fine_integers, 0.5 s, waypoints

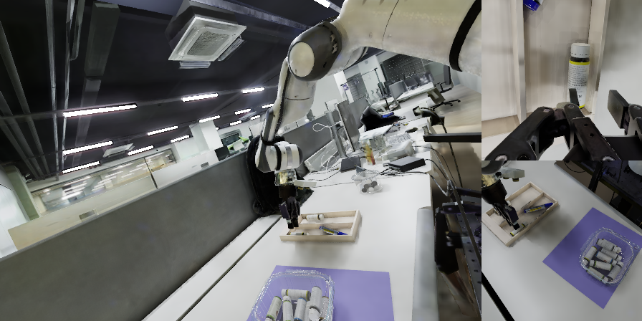R 626 -157 58, 0 37 -93, -9 93 37, 33. Camera 138 466 434, 71 -70 -6, -67 -64 -38
62568,-15702,5800,-1413,30638,5858,3323

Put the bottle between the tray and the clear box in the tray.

53162,-2677,11324,-3819,30647,3559,3953
